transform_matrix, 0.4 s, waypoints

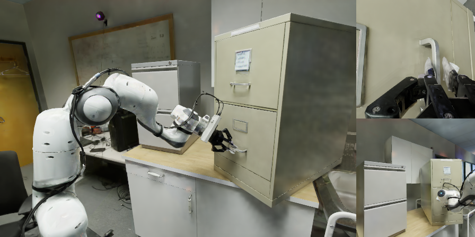R 645 -344 221, 35 -74 -57, -58 30 -76, 14. Camera -165 -553 590, 81 53 -24, 54 -84 -5
matrix: -0.736 -0.578 0.352 0.645 -0.595 0.304 -0.744 -0.344 0.323 -0.757 -0.567 0.221; gripper: 0.014

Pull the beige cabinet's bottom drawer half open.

matrix: -0.736 -0.578 0.354 0.582 -0.595 0.301 -0.745 -0.311 0.324 -0.759 -0.565 0.221; gripper: 0.000
